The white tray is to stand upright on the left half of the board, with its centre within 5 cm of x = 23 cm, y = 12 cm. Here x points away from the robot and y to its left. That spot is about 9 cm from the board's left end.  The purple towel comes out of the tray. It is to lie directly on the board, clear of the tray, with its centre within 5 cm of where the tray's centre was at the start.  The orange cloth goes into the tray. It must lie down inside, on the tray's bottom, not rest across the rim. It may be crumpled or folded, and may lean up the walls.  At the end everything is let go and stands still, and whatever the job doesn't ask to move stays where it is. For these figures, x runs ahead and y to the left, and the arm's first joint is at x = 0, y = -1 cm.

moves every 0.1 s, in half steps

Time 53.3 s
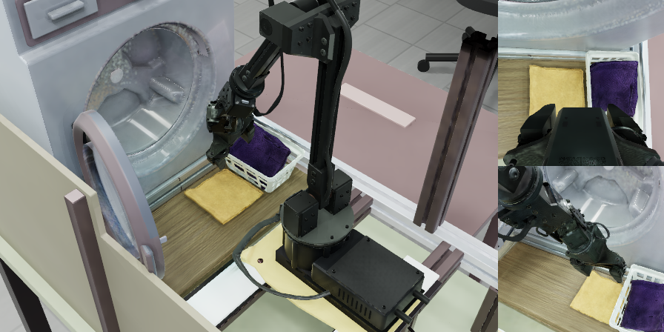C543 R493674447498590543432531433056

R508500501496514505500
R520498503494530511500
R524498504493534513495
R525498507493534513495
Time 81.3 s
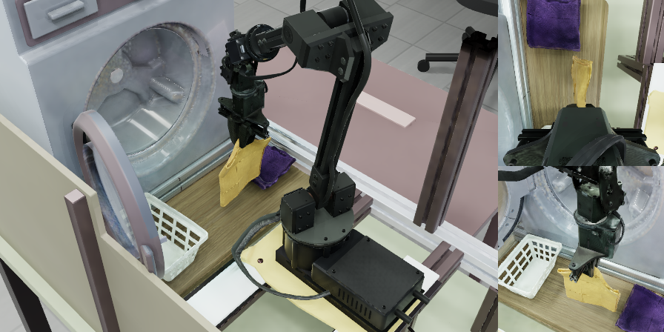C543 R498661437500600499426501568009

hold
hold
hold
hold
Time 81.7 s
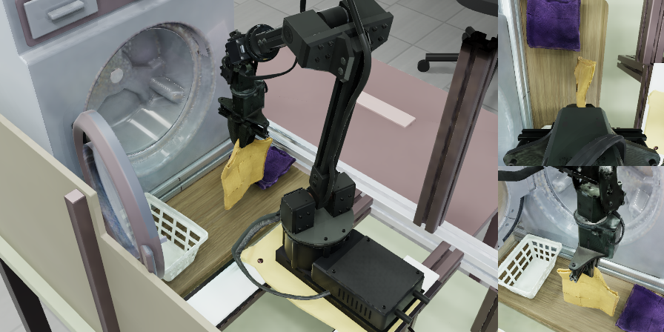C543 R498661437500600499426501568009

hold
hold
hold
hold
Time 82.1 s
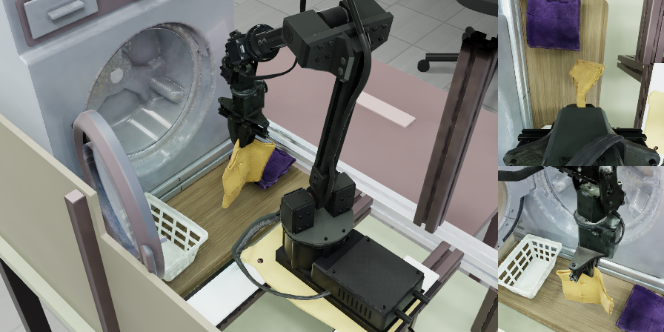C543 R498661437500600499426501568009

hold
hold
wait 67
R488492492501484504492
R476482483500468506492
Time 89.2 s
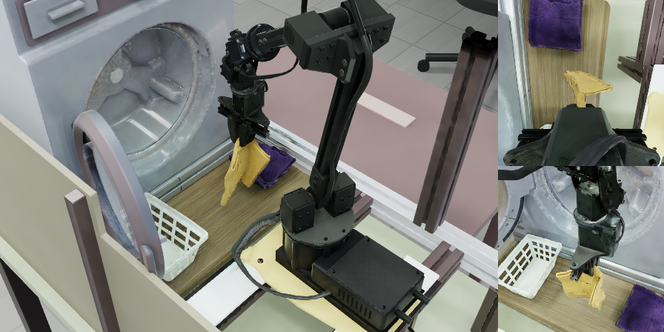C543 R498660437499600499423500564009

R469478479498460506492
R463478478497460508492
R462482476499460508492
R463484474499460508492
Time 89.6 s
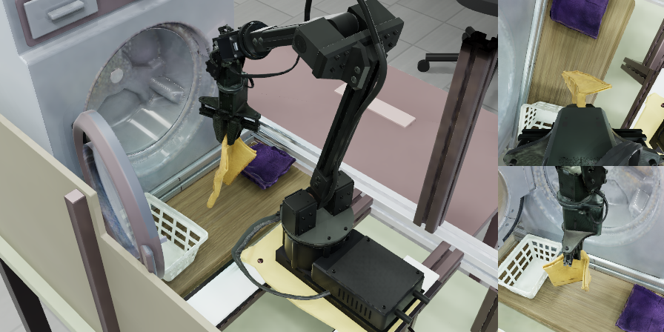C543 R492656433496600498408497540009

R463484474497458509492
R463486474497460508492
R463488474499462508492
R461490473497458508492
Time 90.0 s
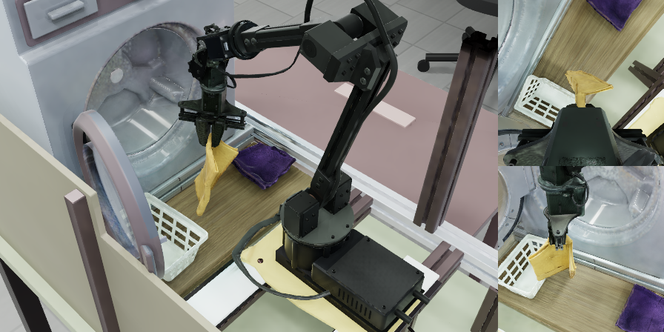C543 R486654429492600496402493517009

R461492473497460508492
R459494471497460508492
R462496470497460508492
R461498471497460508492
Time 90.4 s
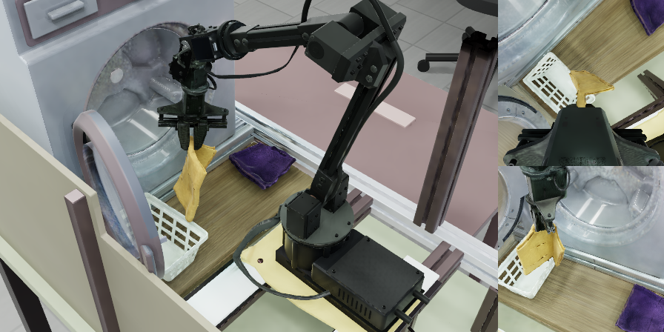C543 R478651424488599494402487486009

R461500471495458507492
R461500471495460507492
R461502473498460506492
R461502471498460506492
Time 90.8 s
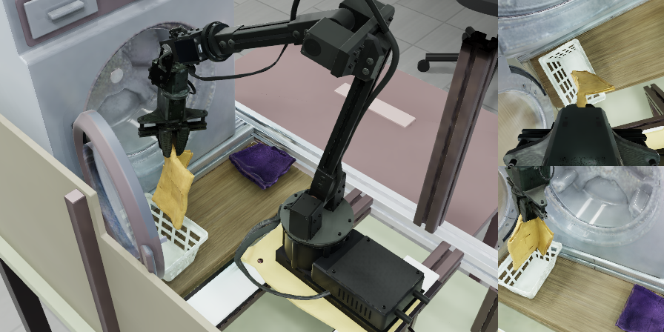C543 R471651419486598489410483460009

R462506470495460507492
R461510471495460507492
R468528476495478502492
R475544481496496501492
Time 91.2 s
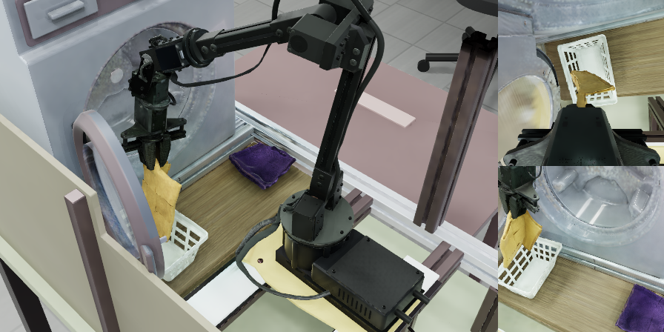C543 R465654415486598484420479443009

R486550486496504501492
R495550490494508500492
R501540492493518495492
R501528492494528494492
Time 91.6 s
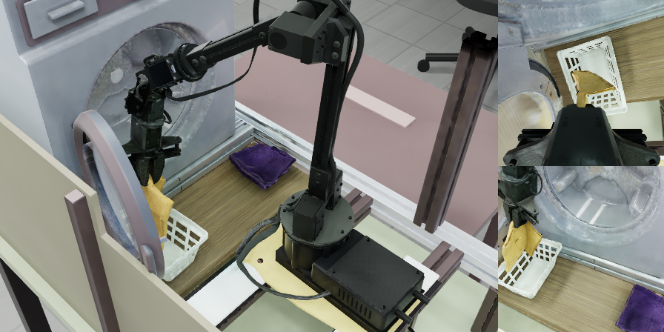C543 R462660415484597484415478452009

R500520494494534492492
R501520492494534492492
R498520493496536492492
R500520494494536492492
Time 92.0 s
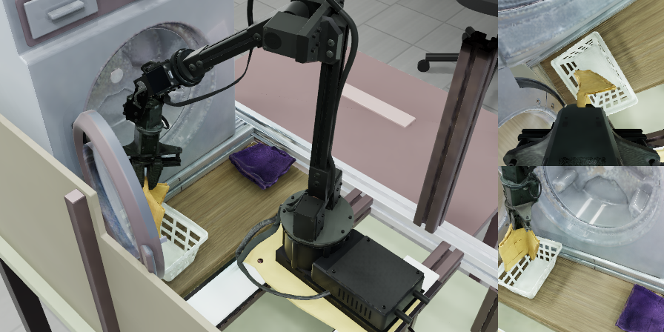C543 R461662414483597485405480474009

R499520496494534492492
R499522496497536490492
R499520496497534490492
R500520494497532490492
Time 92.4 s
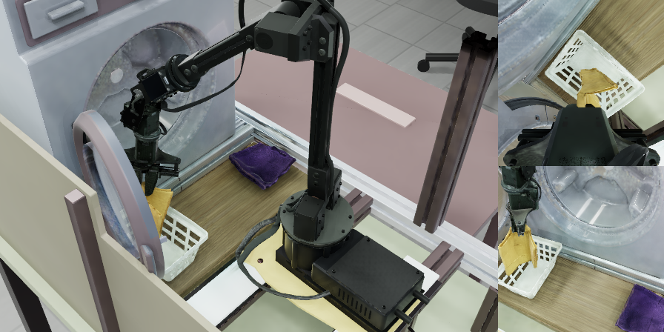C543 R461665414485598486401486505009

R499520496497534490492
R499520496496534492492
R499520496496534492492
R500518494497534490492
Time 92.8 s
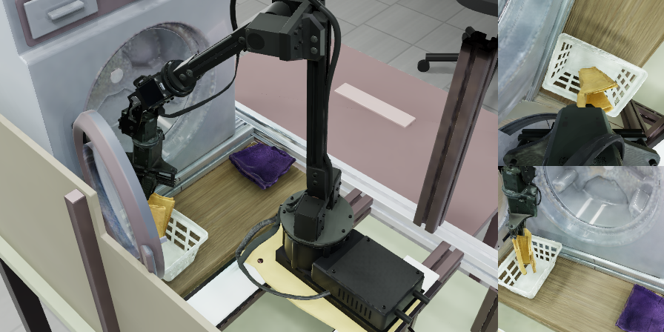C543 R460668414487598487406492532009

R508522490498524489492
R511524487497514490492
R521534476495512485492
R530540468494514481492
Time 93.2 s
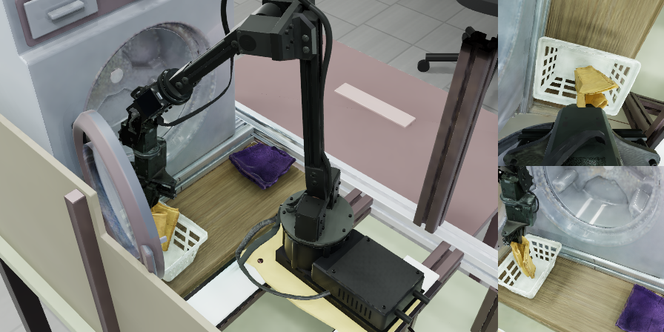C543 R462672411492599487411499545009

R530546468495514479492
R530548470495514479492
R522534480496506486492
R524538485495506485492
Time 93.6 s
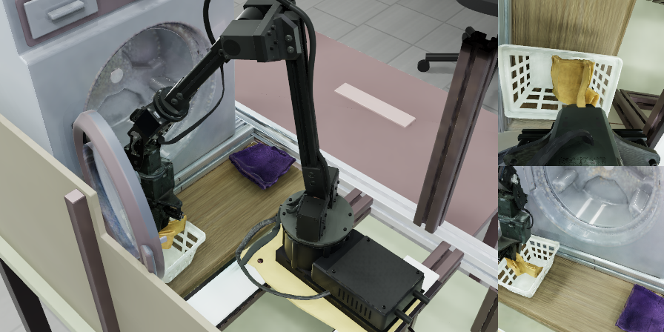C543 R466679407501599484415510553009

R517538489496508486492
R515538486496508486492
R510526489496504492492
R509520493496504492492
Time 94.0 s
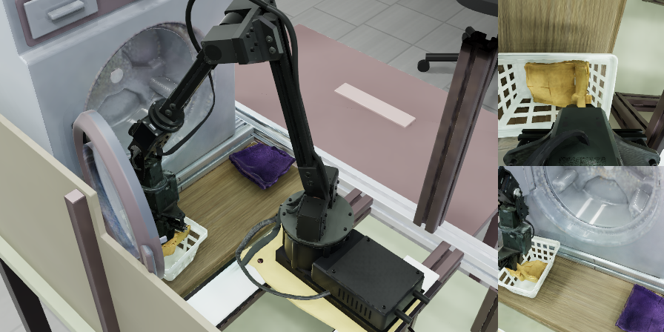C543 R468684406508598482418516555009

R509520493496506492492
R507520492498506493492
R507520492498508495492
R505520491498506495492
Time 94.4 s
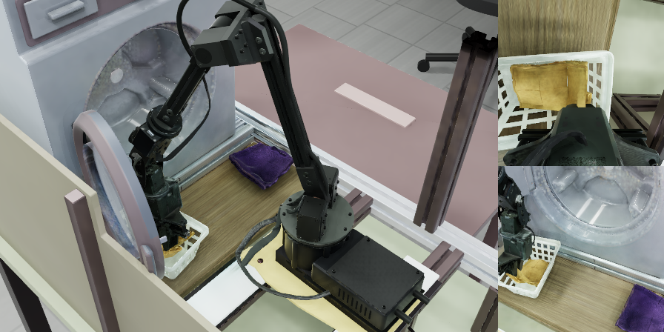C543 R469687406511597481421520558009

R507520492496506492492
R505514493498504495492
R502508494
R499504497
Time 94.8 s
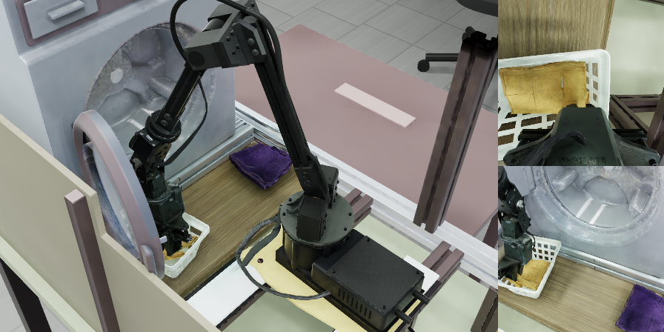C543 R470689405514597479422523559009

R499504496
R499504496
hold
hold
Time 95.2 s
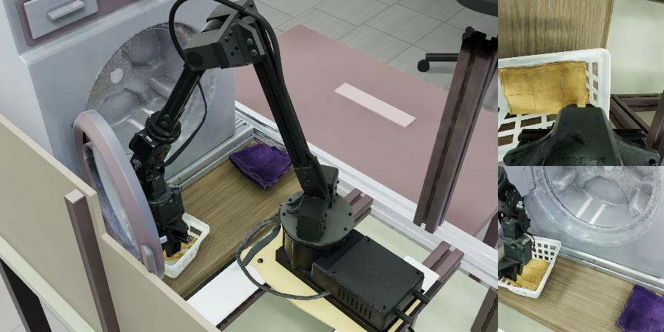C543 R470689405513597479423523559009

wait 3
R500500500500500500514
R501500498500500500510
R500500500500500500507
hold
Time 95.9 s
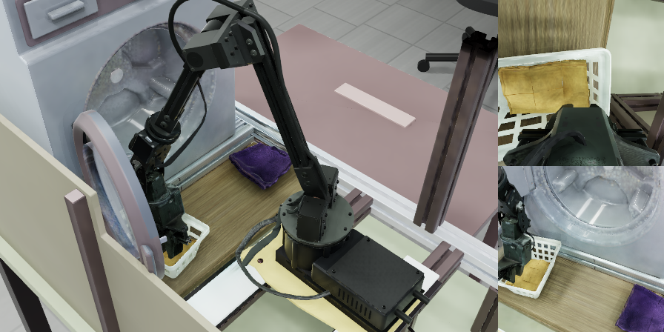C543 R470689405513597479423523559019

hold
hold
R498478506
R495458509
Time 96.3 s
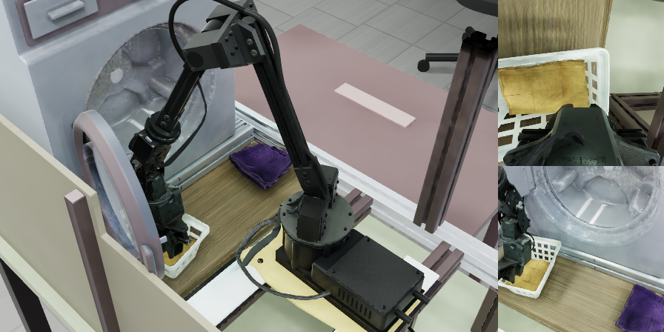C543 R470688404514597478424524560019

R498438516500498500515
R500424525501498503515
R507426528503500503532
R513430528503498503524
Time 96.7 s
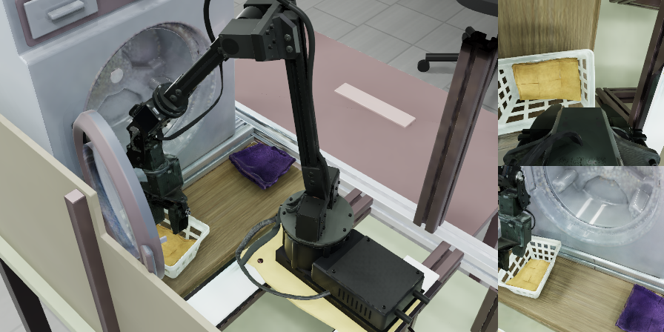C543 R471675407514596477424525560048

R510458519504498501513
R502482511
R502496505
R501496504
R501496504
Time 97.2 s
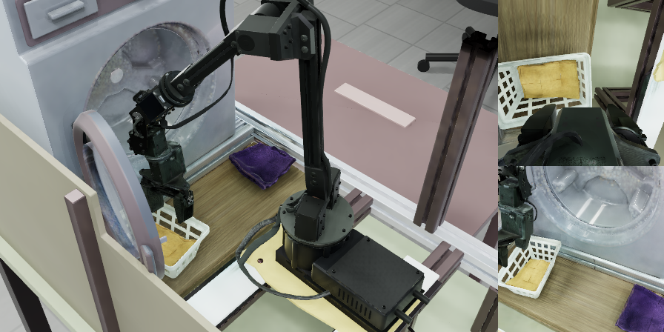C543 R472672408513597478424524560055

R502498505
R501498504
hold
hold
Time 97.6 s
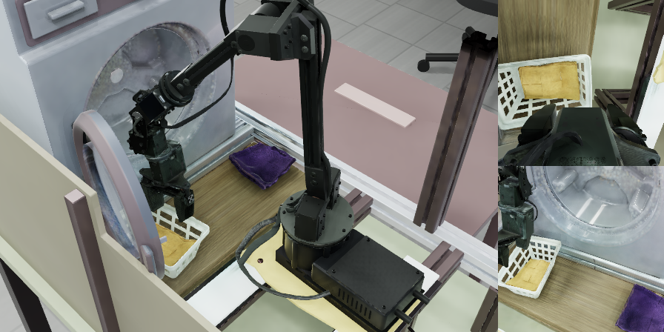C543 R472671409513597479423524559055

hold
hold
hold
hold
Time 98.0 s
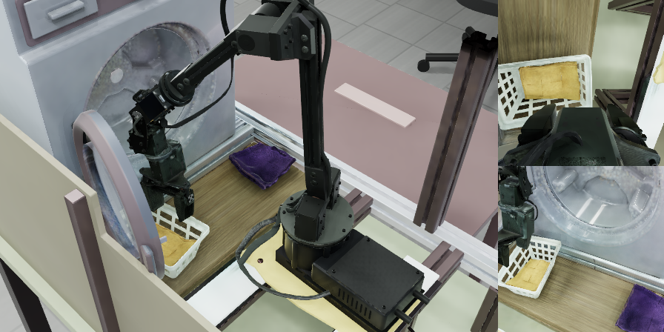C543 R472671409513597479423523560055

hold
hold
hold
hold
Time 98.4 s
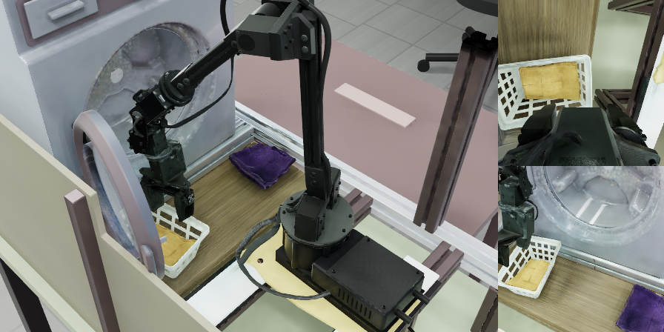C543 R472671409513597479423523560055

hold
hold
hold
hold
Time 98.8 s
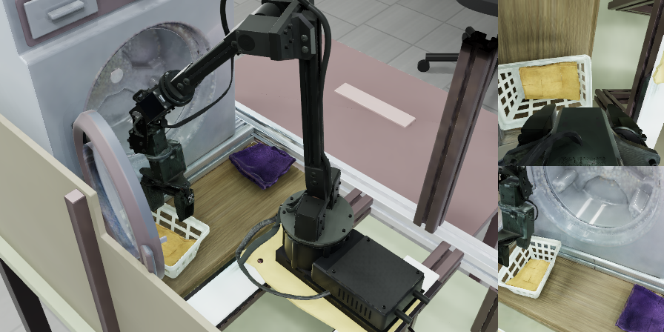C543 R472671409513597479423523560055

done
